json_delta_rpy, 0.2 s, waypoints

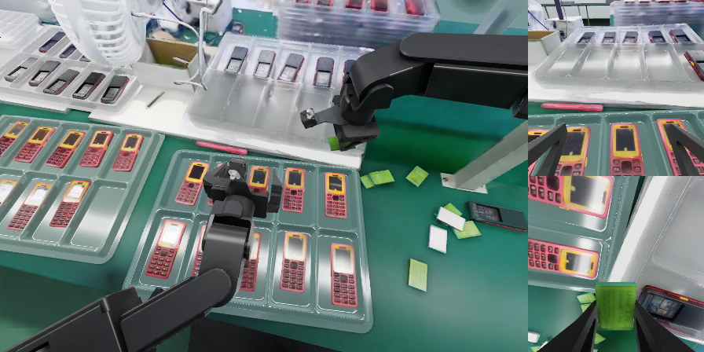R 548 -152 115, 7 -2 -100, 99 10 7, 34. L 473 55 110, 95 -15 -26, -16 -99 -1, 99. Base. Camera 217 26 529, 50 0 -86, 0 -100 0

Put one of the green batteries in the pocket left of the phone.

{"right": {"position": {"x": 50.9, "y": 24.9, "z": 1.3}, "rotation": {"roll": 0.1, "pitch": -1.7, "yaw": -9.9}, "grip": 0.00}, "left": {"position": {"x": 0.2, "y": 0.0, "z": 0.2}}, "base": {"forward": -0.1, "left": -0.1, "turn_left": 0.0}}
